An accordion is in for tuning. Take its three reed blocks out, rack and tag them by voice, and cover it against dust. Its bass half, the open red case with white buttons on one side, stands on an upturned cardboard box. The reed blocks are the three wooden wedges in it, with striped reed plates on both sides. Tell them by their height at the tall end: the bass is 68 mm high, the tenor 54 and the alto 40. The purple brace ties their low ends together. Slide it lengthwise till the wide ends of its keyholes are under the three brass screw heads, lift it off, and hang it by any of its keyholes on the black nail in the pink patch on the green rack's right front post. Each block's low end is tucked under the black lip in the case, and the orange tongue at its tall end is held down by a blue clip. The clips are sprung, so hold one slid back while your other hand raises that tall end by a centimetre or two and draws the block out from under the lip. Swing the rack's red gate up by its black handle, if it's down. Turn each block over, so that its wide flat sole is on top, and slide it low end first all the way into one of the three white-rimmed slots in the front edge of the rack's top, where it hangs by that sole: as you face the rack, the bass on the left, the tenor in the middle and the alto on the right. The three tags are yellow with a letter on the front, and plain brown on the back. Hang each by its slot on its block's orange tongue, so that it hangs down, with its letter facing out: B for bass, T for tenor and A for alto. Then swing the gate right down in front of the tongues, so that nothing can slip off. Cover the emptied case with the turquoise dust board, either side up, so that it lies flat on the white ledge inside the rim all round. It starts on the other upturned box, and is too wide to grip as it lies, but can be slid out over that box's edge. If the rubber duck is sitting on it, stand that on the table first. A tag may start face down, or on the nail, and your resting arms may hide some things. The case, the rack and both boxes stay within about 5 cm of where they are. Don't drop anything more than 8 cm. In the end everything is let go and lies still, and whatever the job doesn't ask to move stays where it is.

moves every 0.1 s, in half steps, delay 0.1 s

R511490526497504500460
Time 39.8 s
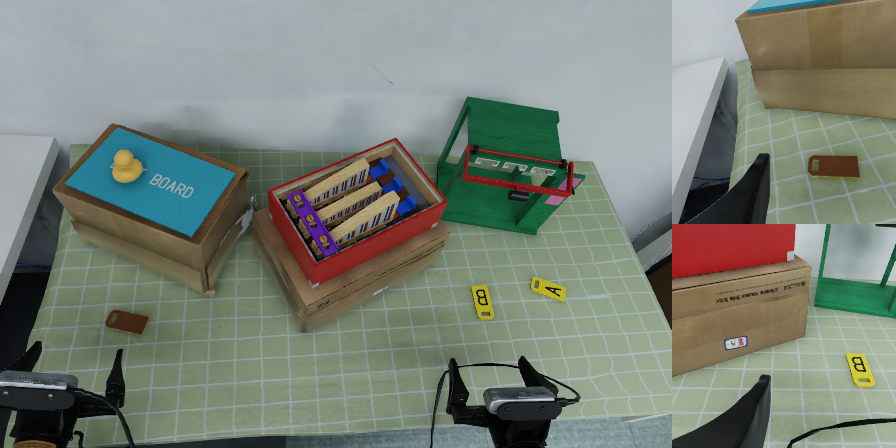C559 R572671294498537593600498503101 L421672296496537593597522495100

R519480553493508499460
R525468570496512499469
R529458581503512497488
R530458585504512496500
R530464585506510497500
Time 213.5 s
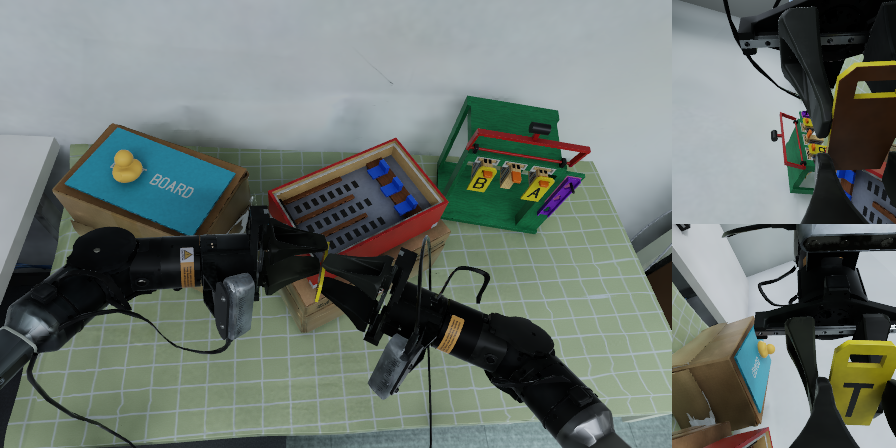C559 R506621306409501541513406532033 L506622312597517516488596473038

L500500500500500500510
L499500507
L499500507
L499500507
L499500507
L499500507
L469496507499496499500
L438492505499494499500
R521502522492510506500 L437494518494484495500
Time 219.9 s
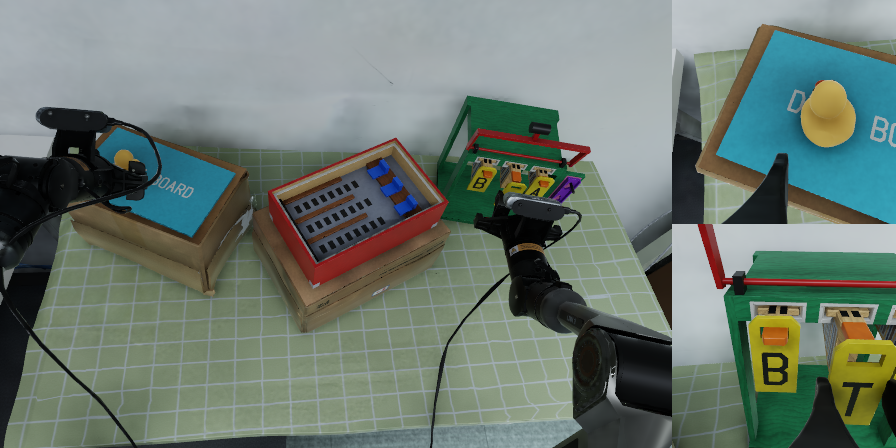C559 R594667367514527595599501485033 L425652359502579562600501497079

L493490507
L493490507
L493490507
L493490507
L493490507
L495492506
L497494506
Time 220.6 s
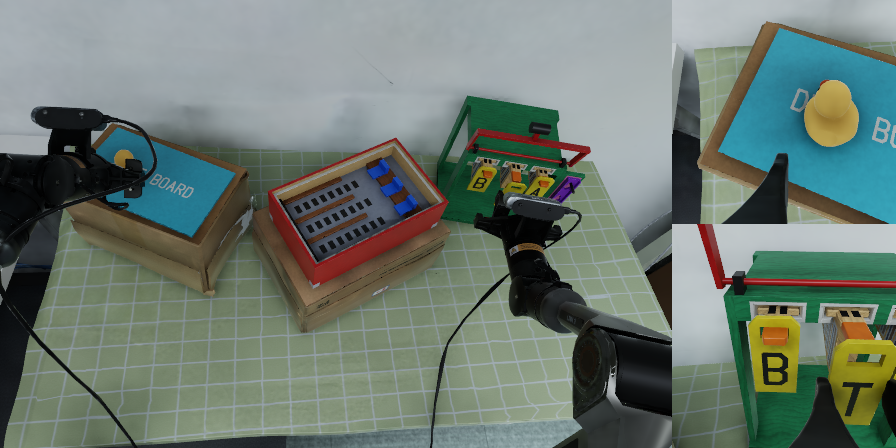C559 R594667367514527595599501485033 L425651359502579562600500498079

L499496504
L499496504
hold
hold
hold
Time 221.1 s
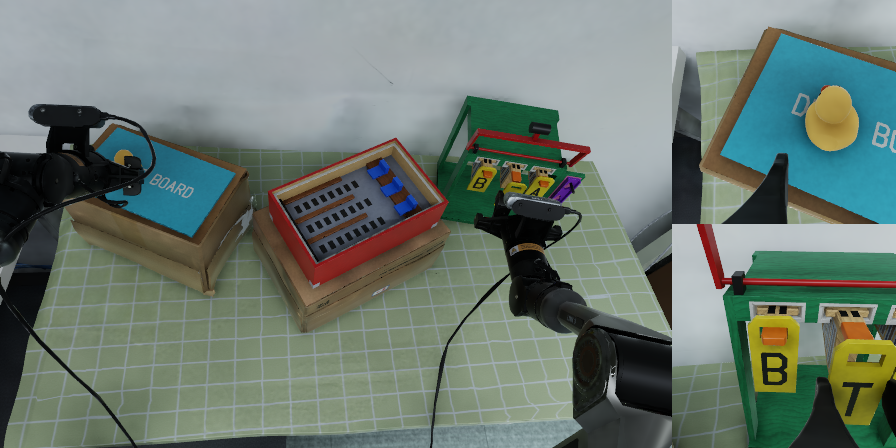C559 R595667368515527595599501485033 L425650359501578563600499498079

hold
R504502504
R509502508
R507502507
R505502507500502500500
R502504510
R500504506
R497502503
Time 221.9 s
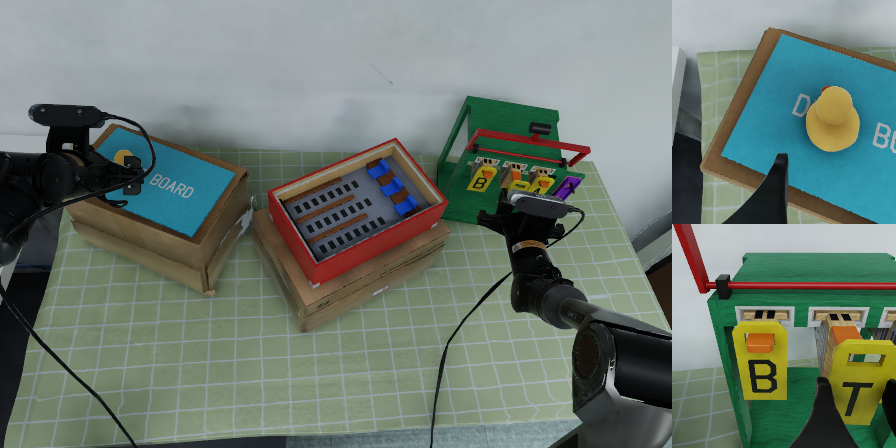C559 R597667369516527595599502483033 L425650359501578563600500498079

hold
hold
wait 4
R499502504
R499502507501498499490
R496500510
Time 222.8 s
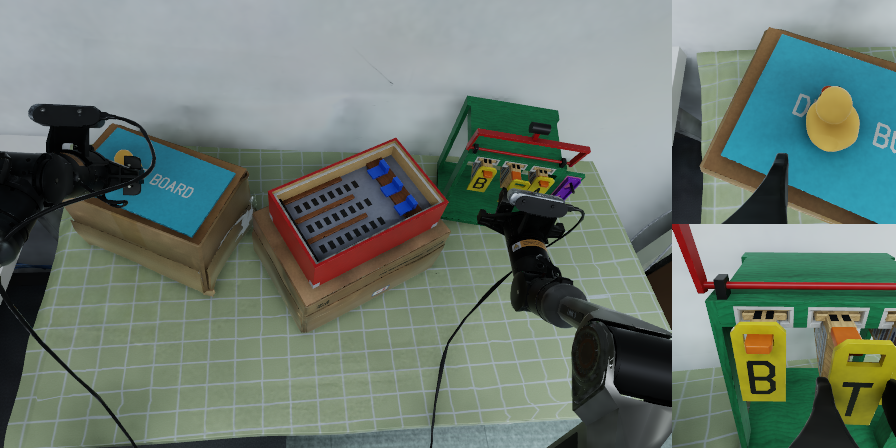C559 R597668370516526595599501483033 L425650359501578563600500498079

R492500512501498499504
R494498516
R500500500500500500500
R500500500
hold
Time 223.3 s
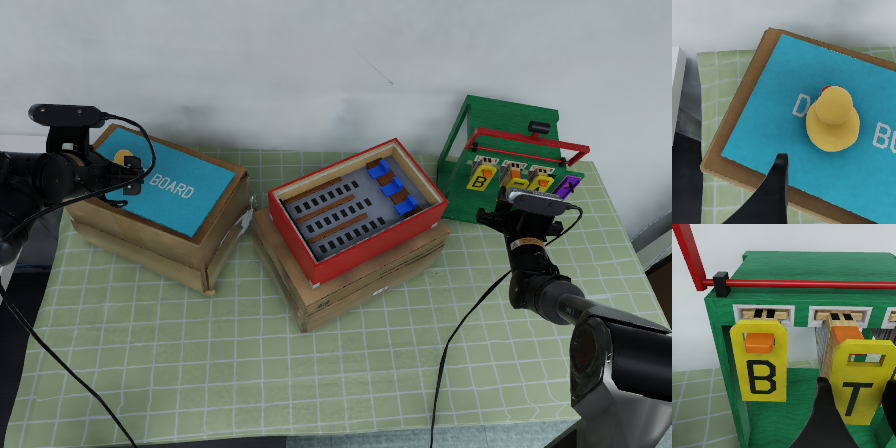C559 R597668371516526595599501483033 L425650359501578563600500498079

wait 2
R498500493
R498500487
R497500486
R495498482
R496496480500498500500
R498496482
R498496487
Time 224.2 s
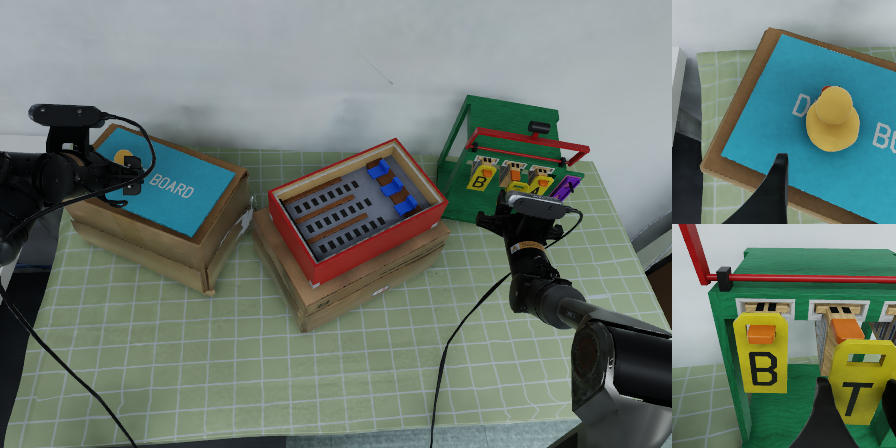C559 R596668368516527595599501483033 L425650359501578563600500498080

R498496490
R500498492
R501498493
R500498494
R500498494
R500498494
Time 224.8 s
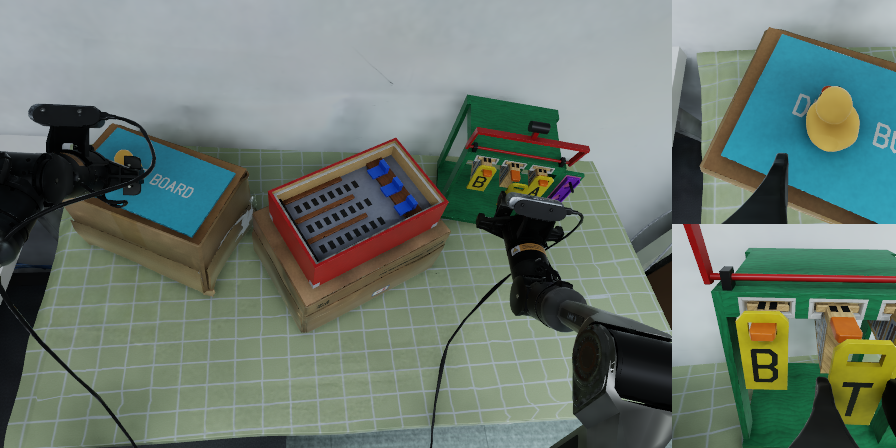C559 R596668368515527595599501484033 L425650359501578563600500498080

R500498497
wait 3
R496500504
R493500510501498501500
R492498512
R491498516501496501500
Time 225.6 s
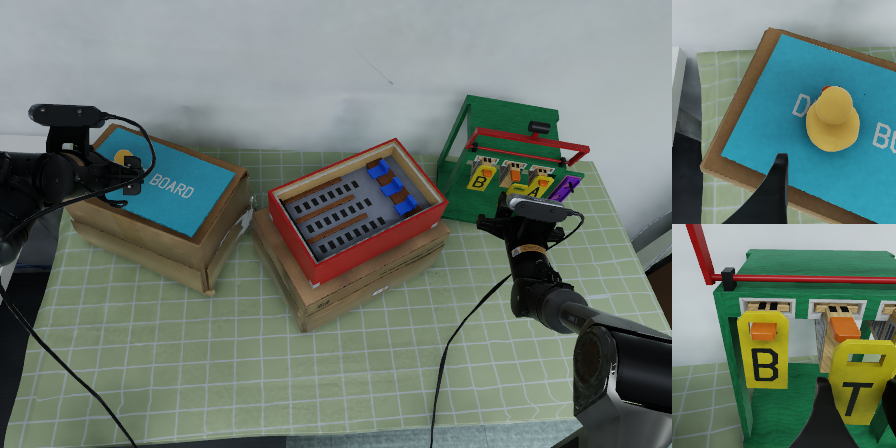C559 R596667367515527595599501484033 L425650359501578563600500498080

R490498523
R491500522
R492502514
R493506510
R492506509
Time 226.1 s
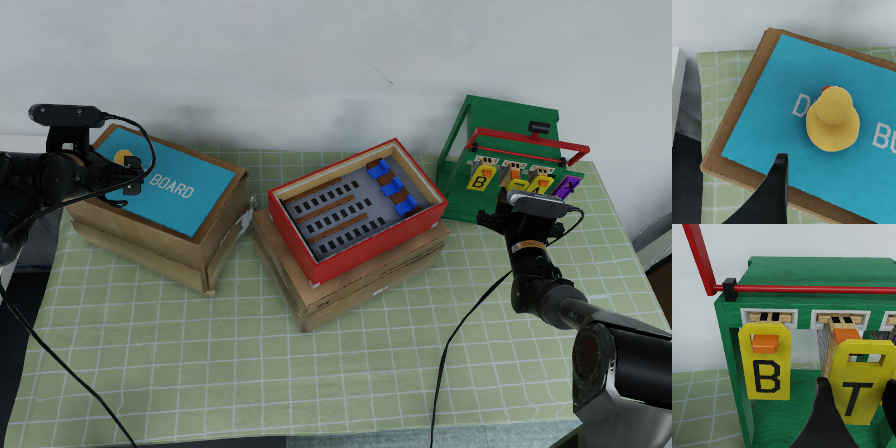C559 R596667369514525596599501485033 L425650359501578563600500498080

R493506507499498499490
R493506507499498499504
R495504506
R496502504
R499502501500500500490
hold
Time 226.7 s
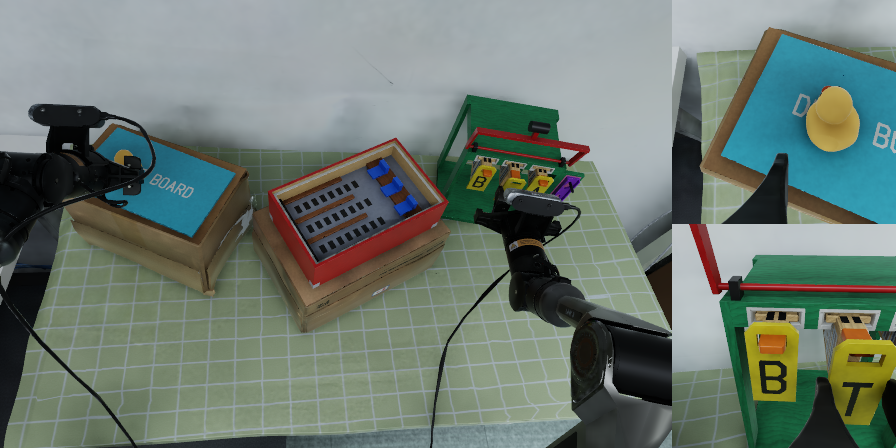C559 R595667370513526596599501486033 L425650359501578563600500498080

R503502500500500500504
hold
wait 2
R500498503
R502500507
R502500510
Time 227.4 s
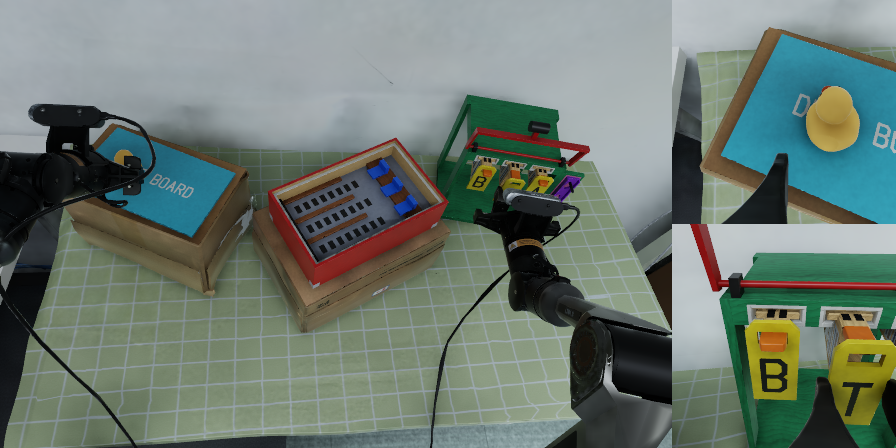C559 R595667371513526596599501486033 L425650359501578563600500498080

R500500511
R502500513
R503500514501500499500
R503502517
R503502517
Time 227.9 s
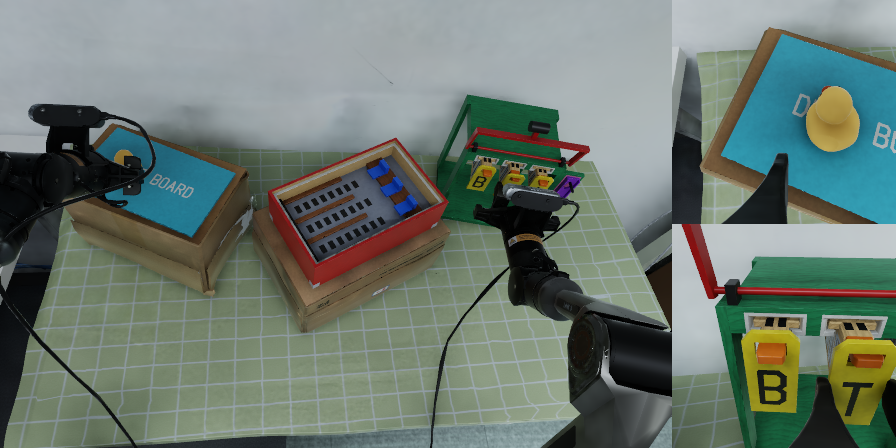C559 R595668373513525596599501486033 L425650359501578563600500498080

R502500510
R502500504
hold
hold
R500502500500500500514
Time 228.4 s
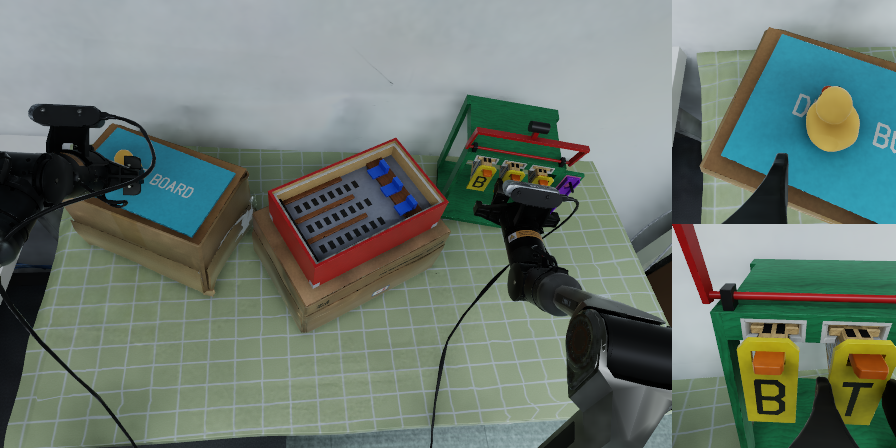C559 R595667375513524596599501486033 L425650359501578563600500498080

R500502500500500500512
R503502500500500500507
hold
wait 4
R497496470
R495492441500502500500
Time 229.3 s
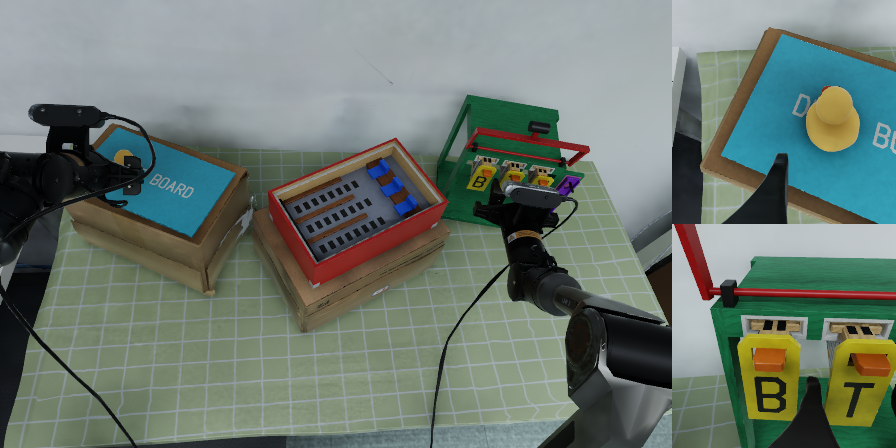C559 R595668374513525596599501486044 L425650359501578563600500498080

R496492436
R501452455501504501509
R506410470501504501509
R505382494501504501505
R503374514
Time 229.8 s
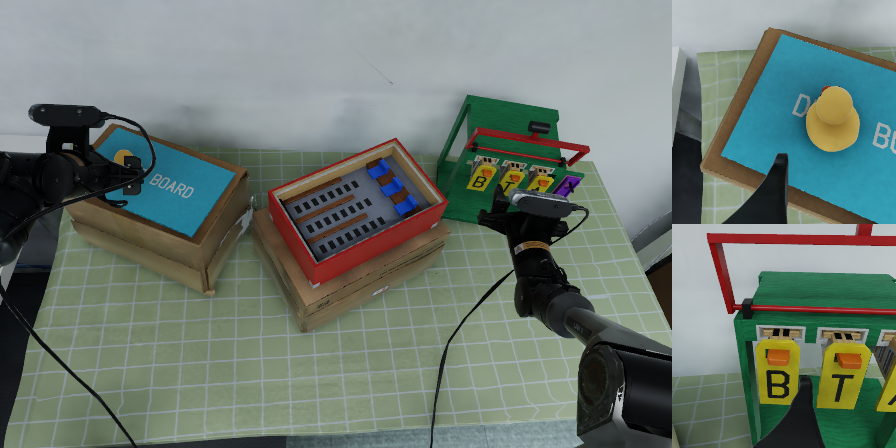C559 R594658366513524596599501486053 L425650359501578563600500498080

R502374527
R500374527496502502500
R498420514
R497462503
R498494496
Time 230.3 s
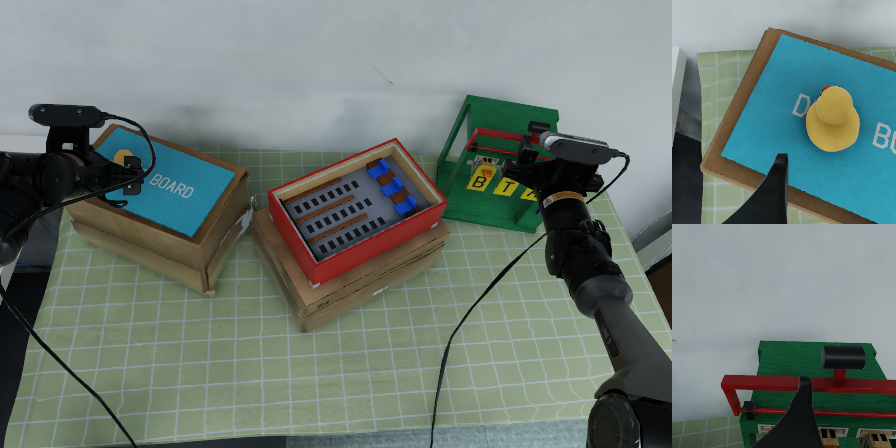C559 R595634372515523596599502484054 L425650359501578563600500498080

R498502496
R497498497
R497498497
R497496497
R499496499
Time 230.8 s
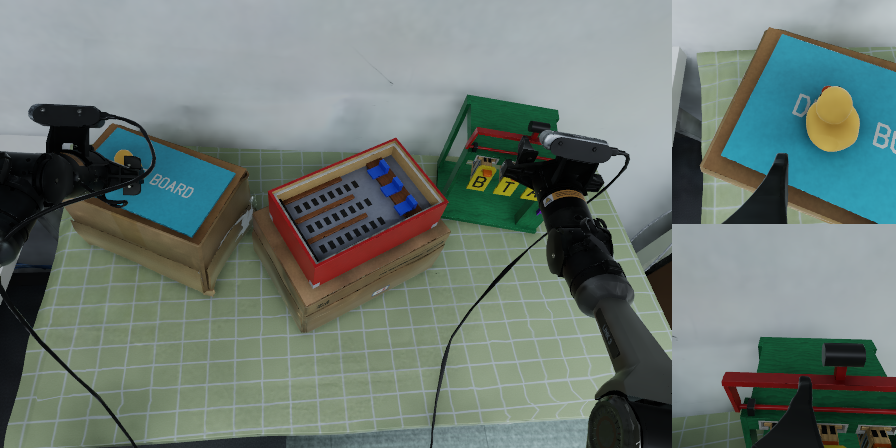C559 R595635371515525596599501484054 L425650359501578563600500498080

hold
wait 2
R505502518
R508504535
R510508542500502500500
R510516539
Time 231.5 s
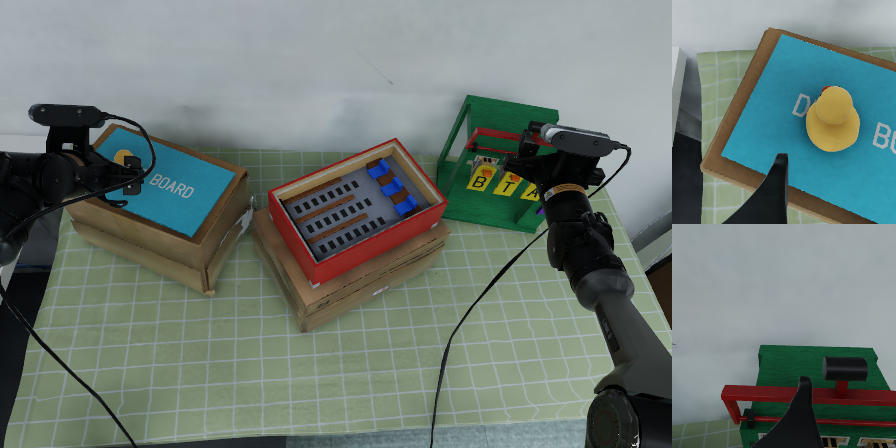C559 R595633375515523596599501484054 L425650359501578563600500498080

R508518527
R507516522
R505514521
R505514521
R505514521
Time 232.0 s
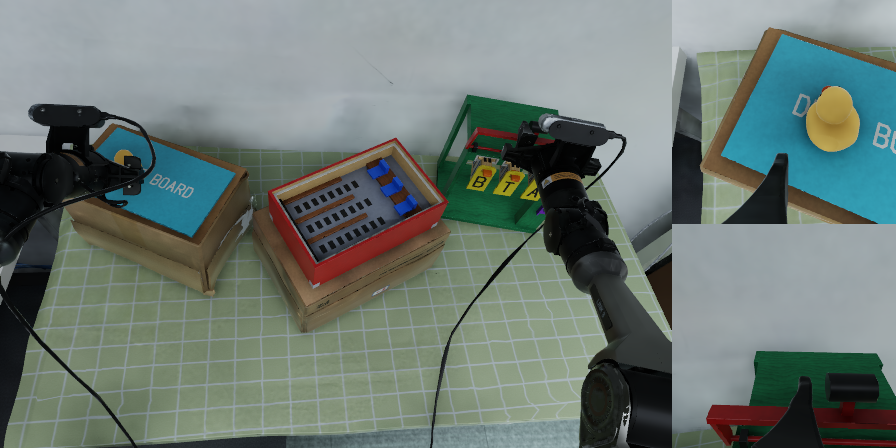C559 R596635380515524596599502484054 L425650359501578563600500498080

R504516520
R504514520
R502514515
R502512510
R503510506
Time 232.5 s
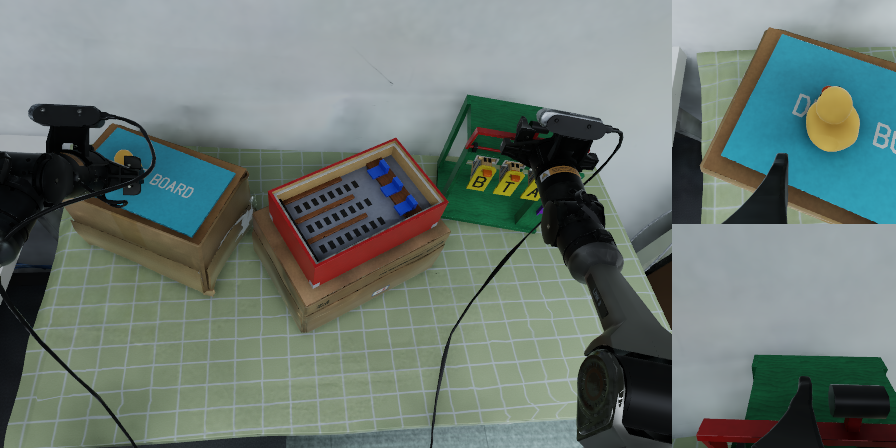C559 R597636383515524596599502484054 L425650359501578563600500498080

R502510504
R502510504
R502512504499500501471
R503510503497500500471
R501506501500500500485
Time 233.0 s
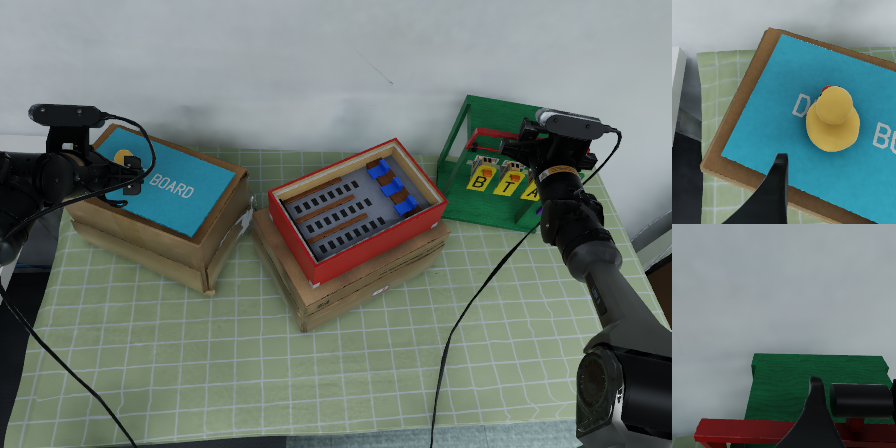C559 R597637383515525596599502484030 L425650359501578563600500498080

hold
R501502501500500500495
R501502501500500500495
R500502500500500500506
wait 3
R499508472
R496516442500502500500
R497516448
R495530444
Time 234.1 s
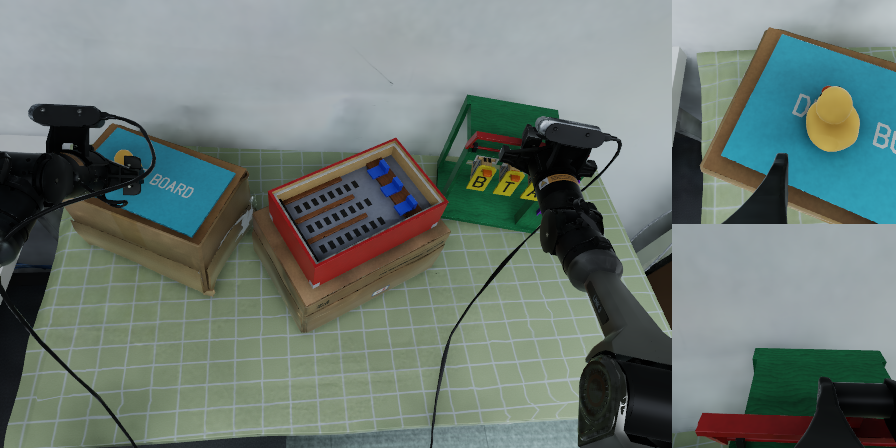C559 R596638378515523596599501484030 L425650359501578563600500498080

R492542438
R494536451
R495548455
R496562458
R496552466
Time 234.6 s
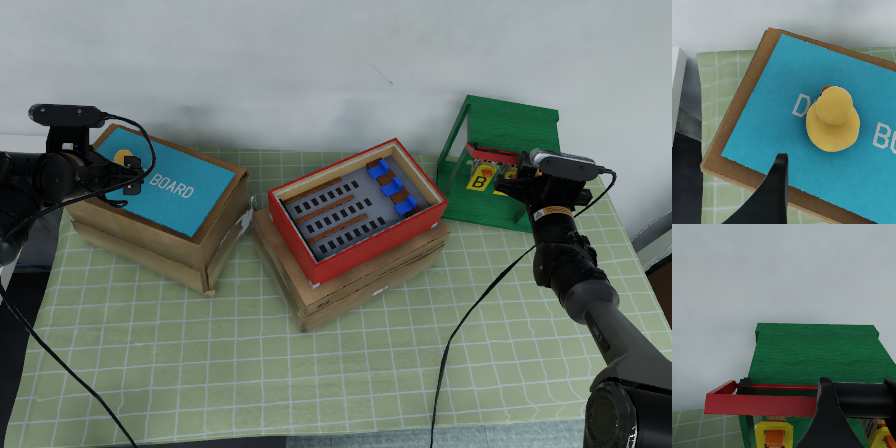C559 R595645369516522596599501484030 L425650359501578563600500498080

R499556475
R499558480
R499554486
R500548492
R501536496
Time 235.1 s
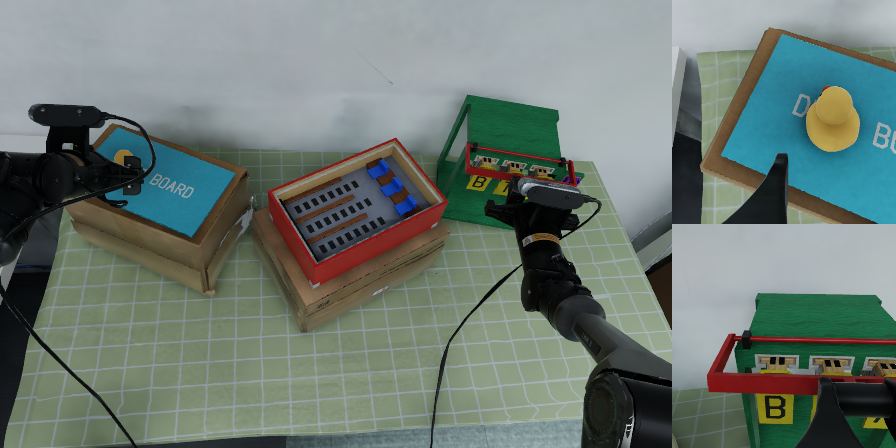C559 R594654365516523596599501484030 L425650359501578563600500498080

R501526499
R503522500
R503520500
R504512498
R503504497
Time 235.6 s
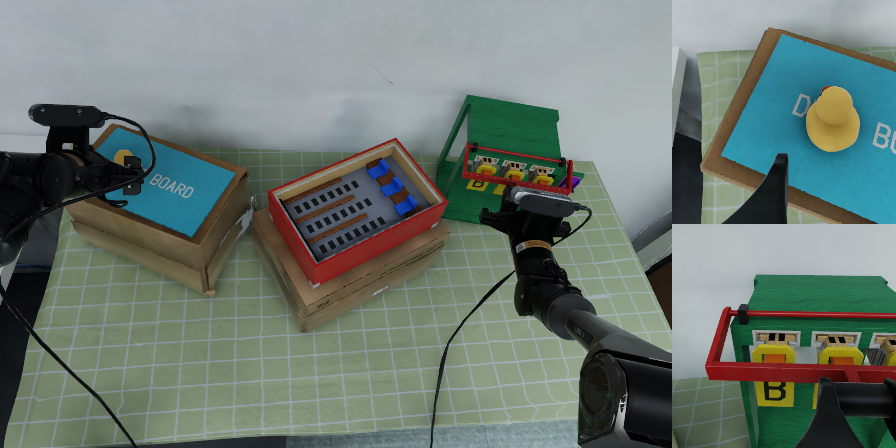C559 R594660366515525596599501484030 L425650359501578563600500498080

R503500497500502500516
R501500496500502500516
R501500496500502500510
hold
hold
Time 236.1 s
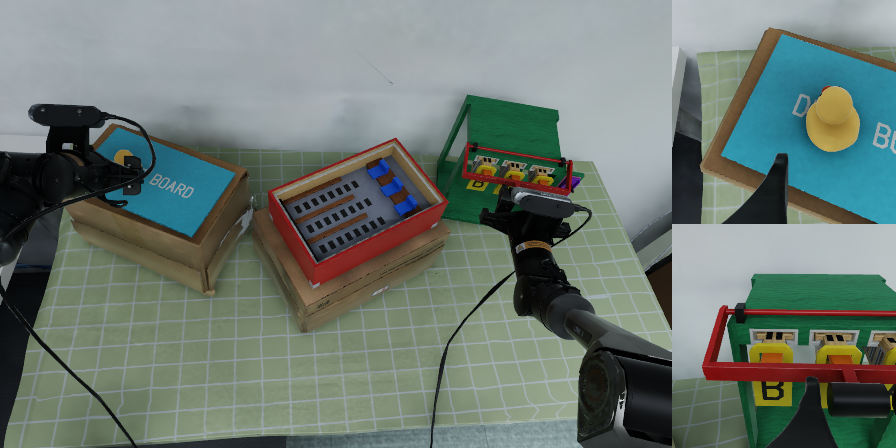C559 R595660366516524596598501483046 L425650359501578563600500498080

hold
hold
hold
hold
R489488474500498500500
R480480446499498499500
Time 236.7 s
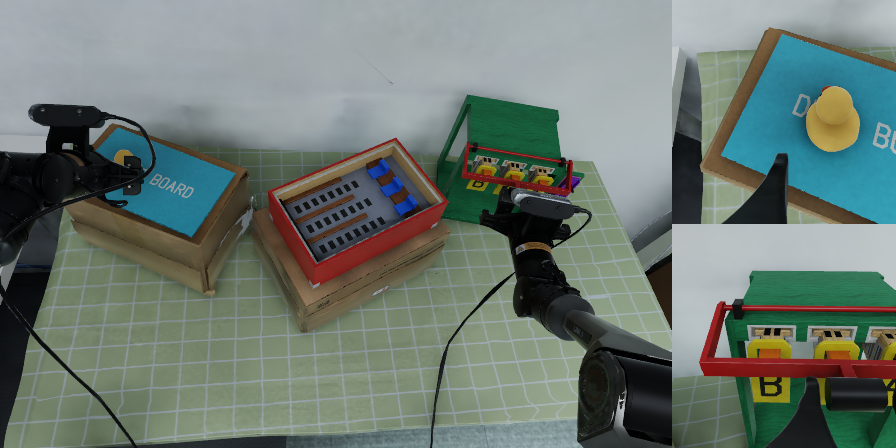C559 R595660364517525595598501482046 L425650359501578563600500498080

R478480444
R460470455485492489540
R445458465474490484540
R432446462465482484539
R429436459463476487520
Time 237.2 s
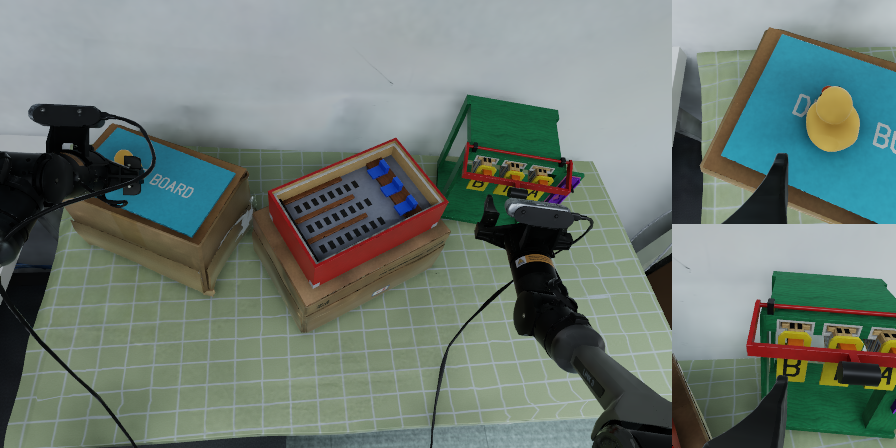C559 R585652354513533594599493488093 L425650359501578563600500498080

R435436453466470493507
R440438447469466498500
R441446446473460502500
R437448447479454505500
R437448447486450509500
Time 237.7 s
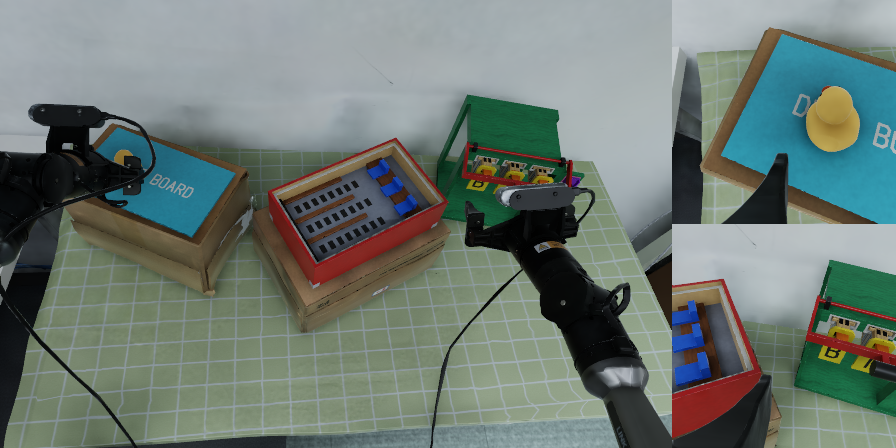C559 R573639344493550586599491514100 L425650359501578563600500498080

R441452448489452509500
R446458453495454509500
R453464459497460509500
R463470466499466507500
R475476477499478504500
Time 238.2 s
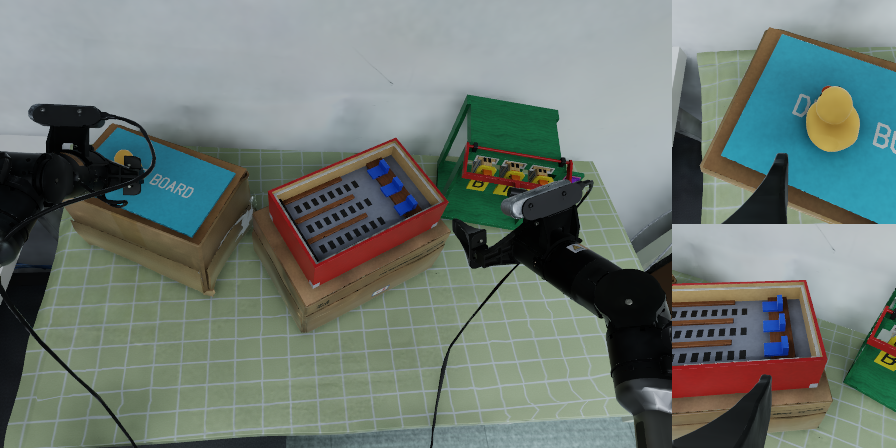C559 R564632335466553578591497541100 L425650359501578563600500498080

R479478481502482504500
R484480482502484504500
R484480482502484504500
R484480482502484504500
R485482484503484506500
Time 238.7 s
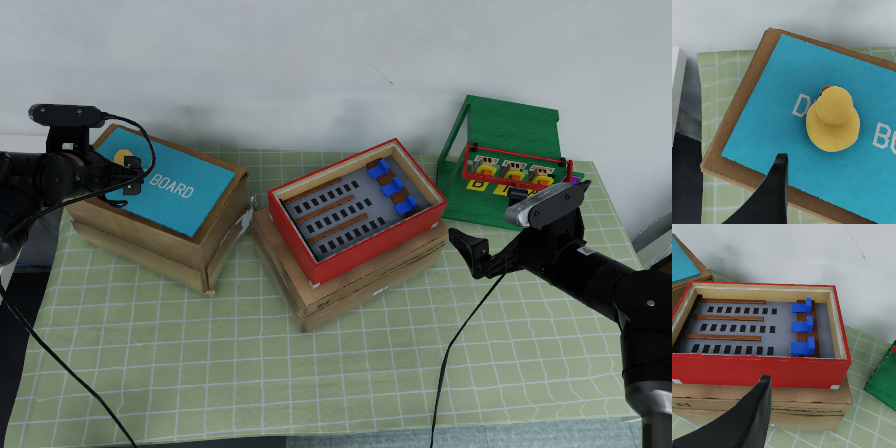C559 R561630332457552574586499550100 L425650359501578563600500498080

R485482484503486506500
R484480485502486504500
R487484488502488504500
R493486493500492503500
R496490496
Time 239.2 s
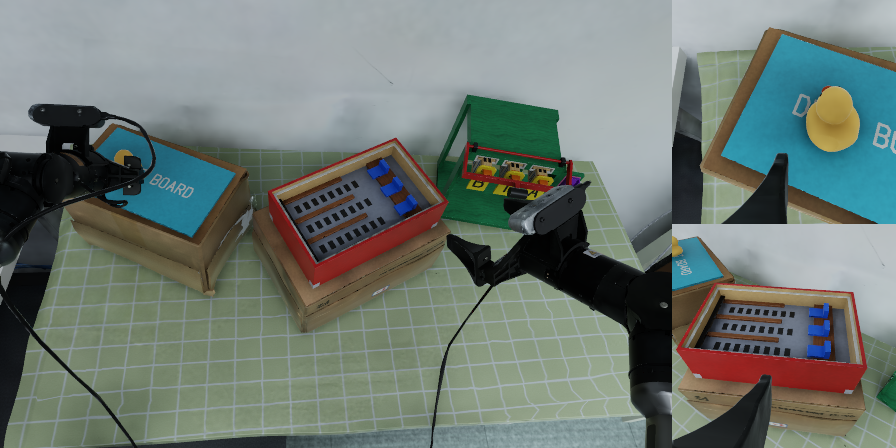C559 R559628329451550571583500556100 L425650359501578563600500498080

R497492497
R499492499
R497492497
R499494499
hold
hold
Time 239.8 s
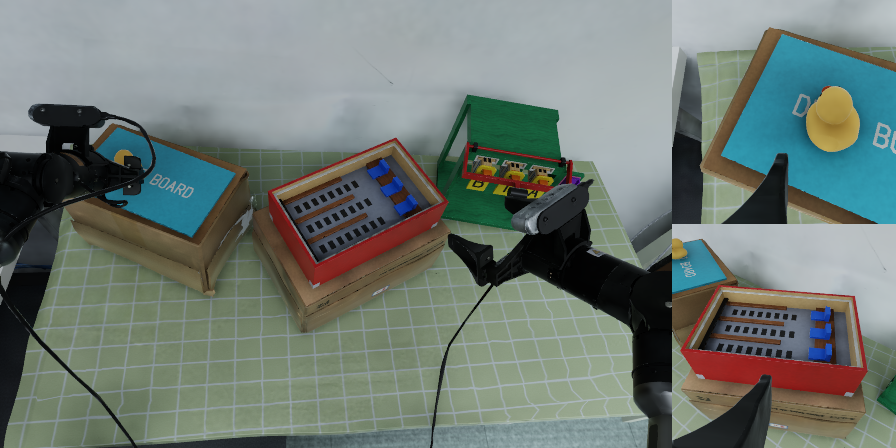C559 R559627329450550571582500557100 L425650359501578563600500498080

hold
hold
hold
L499518518
L498532531
L498532531
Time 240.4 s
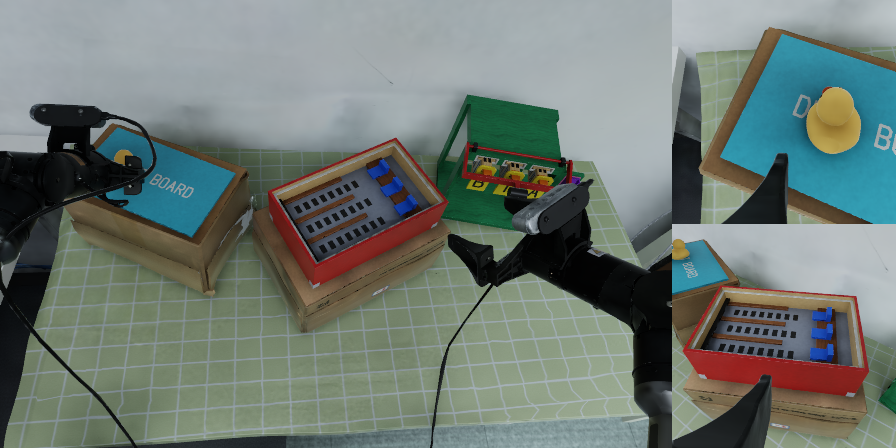C559 R559627329450550571582500557100 L425652361501578562600500498080

L500528530
L500522527
L500520527
L499516521
L501514517
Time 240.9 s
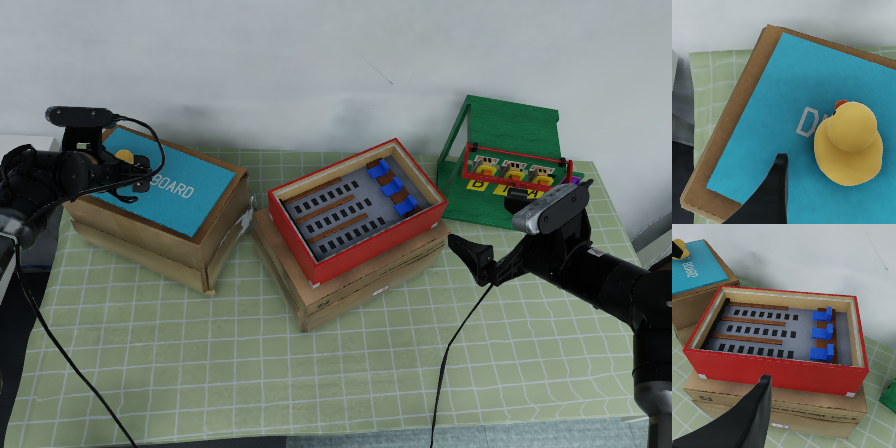C559 R559627329450550571582500557100 L424659366501579562600500498080

L501512514
L501510514
L501510514
L501510514
L500508511
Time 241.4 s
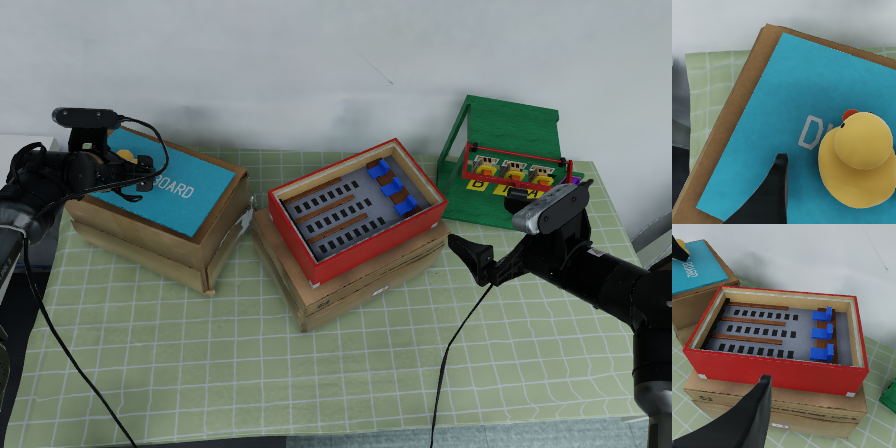C559 R559627329450550571582500557100 L424662369501579562600500498080

L500504508
L500500506
L500498503501500499460
L500496503501500499460
L500496503500500500471
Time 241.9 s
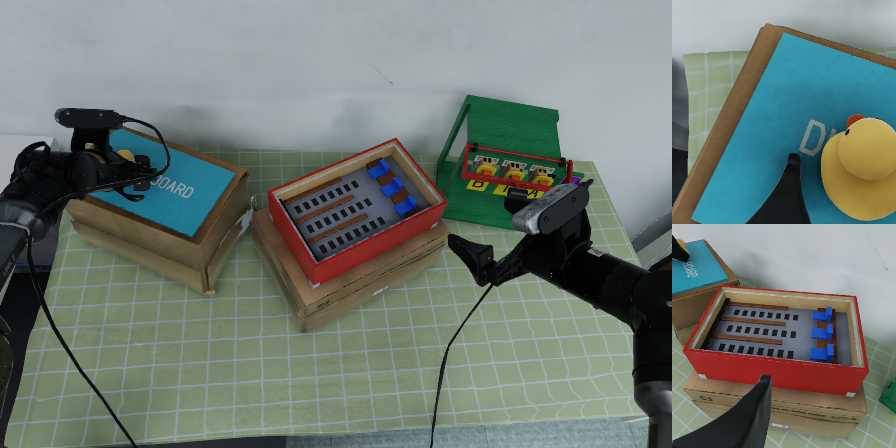C559 R559627329450550571582500557100 L424663370501578562600500498056

L500498503500500500490
L500500500500500500494
L501502499499500499494
L501502499499500499494
L500502497500500500504
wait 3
L498464493
L498428487
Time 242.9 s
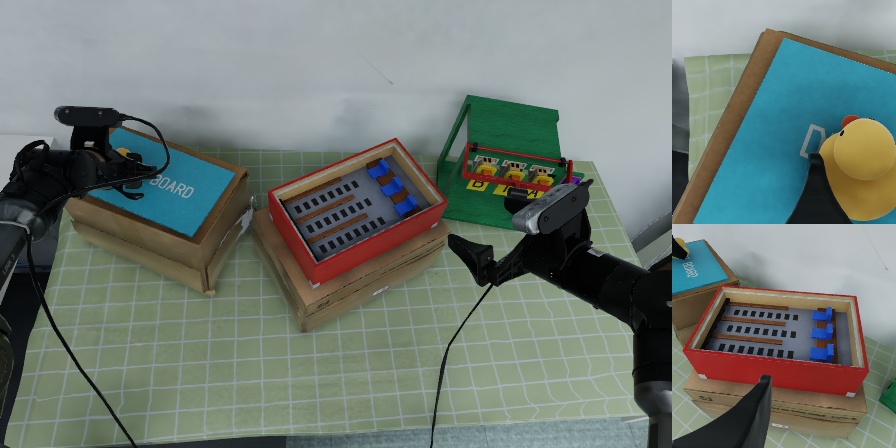C559 R559627329450550571582500557100 L424662370501578562600500498043

L490438461500498500500
L483460436503496500500
L483488433503494500500
L482500426506494500500
L480494424511494500500
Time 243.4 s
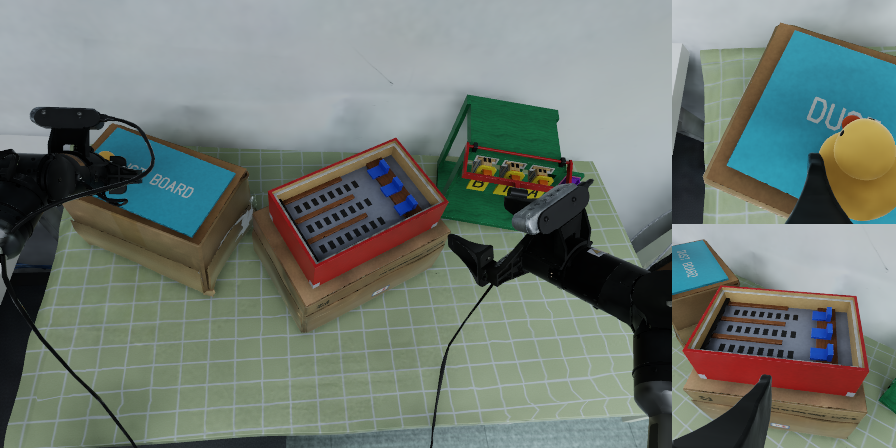C559 R559627329450550571582500557100 L422655361500578562600500500043

L479488426516494501500
L480490424518492501500
L481494423520492502500
L482498426520494502500
L486516433517494502500
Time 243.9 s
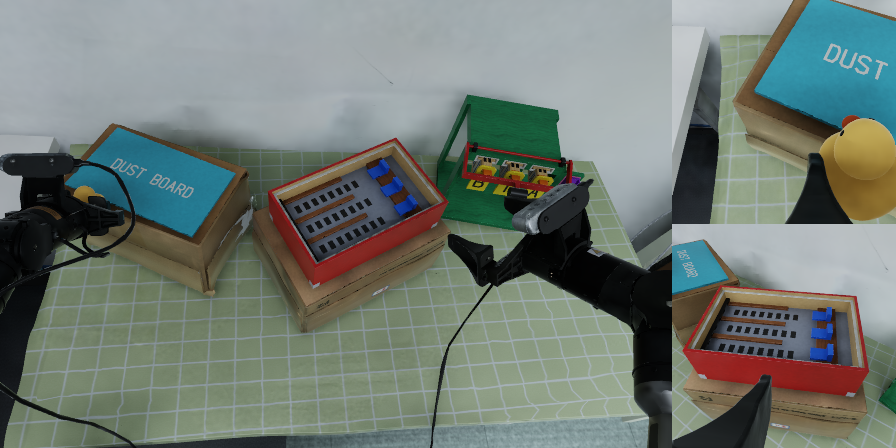C559 R559627329450550571582500557100 L418655344497572569600500505043

L491534437517496502500
L495538446514498502500
L503550462507500501500
L510560474503504500500
L515564481500506500500
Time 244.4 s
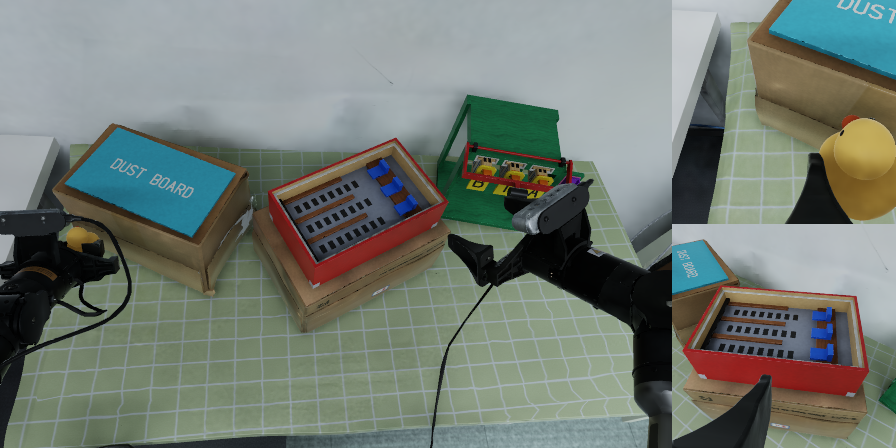C559 R559627329450550571582500557100 L417665331495567574600500507042

L518570487496508502500
L522580491492508500500
L524580492489508500500
L525580491487508499500
L528582490484510499500
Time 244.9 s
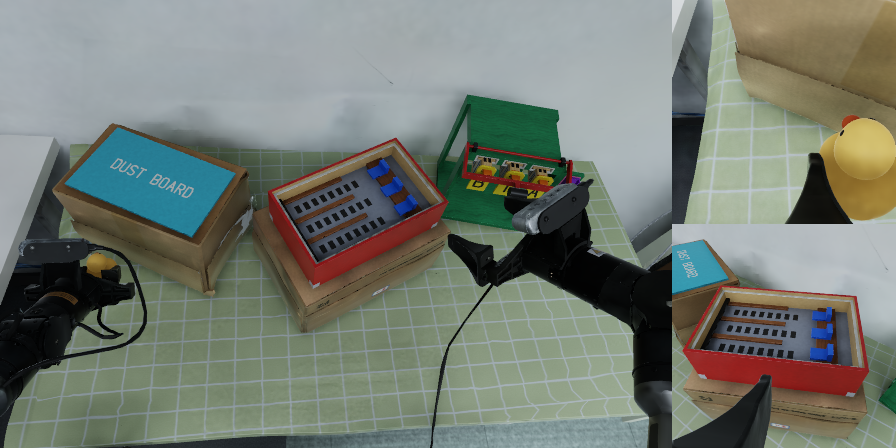C559 R559627329450550571582500557100 L420679329497571571600500503042

L525578491484508499500
L522574491487508499500
L518568492493506499500
L514560494496506499500
L513542495
